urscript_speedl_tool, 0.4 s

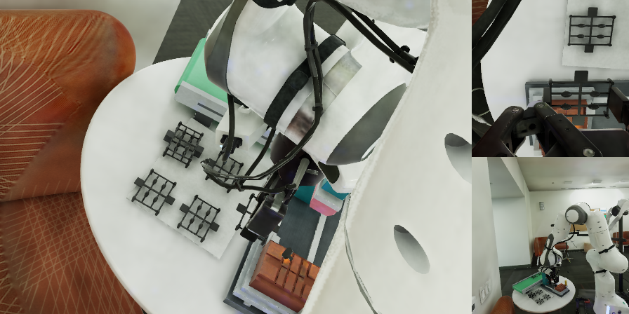R 290 597 478, 1 100 -2, 35 1 94, 62. Camera 702, 30 69 66, 92 -40 0

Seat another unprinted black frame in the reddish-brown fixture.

speedl(in_tool([-0.096, -0.020, 0.019, 0.00, -0.01, -0.01]), a=5)
rq_move(193)
